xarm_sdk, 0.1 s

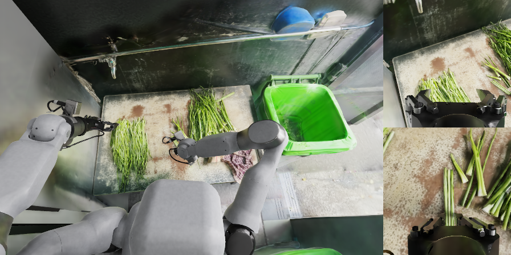R 409 27 11, 29 19 -94, 55 -83 0, 18. L 412 326 337, 52 -16 -84, -26 -97 3, 88. Camera 54 -50 1112, 41 1 -91, 6 -100 1
right.set_servo_cartesian([409.4, 27.0, 11.4, 179.9, -20.0, 33.6])
right.set_gripper_position(172)
left.set_servo_cartesian([412.4, 326.4, 337.0, 178.1, -33.1, -13.9])
left.set_gripper_position(850)

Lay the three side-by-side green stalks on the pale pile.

right.set_servo_cartesian([408.7, 27.3, 24.3, 180.0, -20.1, 33.5])
right.set_gripper_position(0)
